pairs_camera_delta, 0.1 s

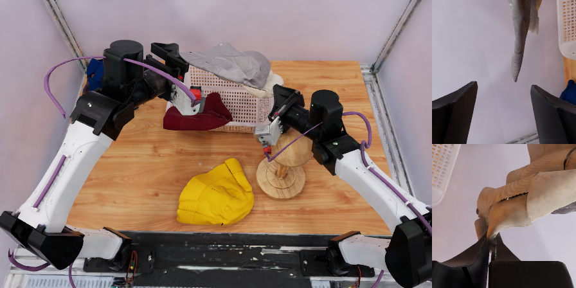R 161 -144 853, -63 -51 58, -34 -49 -80, 6. L -100 -195 745, 58 -47 67, -19 72 67, 62. Camera 951, -2 -51 -86

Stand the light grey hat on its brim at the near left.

R: position x=+0 y=+0 z=+0 grip=-6 | L: position x=-5 y=+5 z=+3 rotation rx=-1.5 ry=-2.0 rz=-0.4 grip=-1
